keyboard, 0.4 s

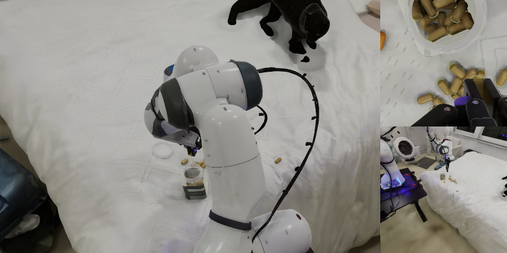R 7 1326 1328, 13 99 6, -90 10 42, 9. Camera 1454, 0 68 74, 100 0 0

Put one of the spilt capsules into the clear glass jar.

> a3 r1 s24 q3 l1 x9
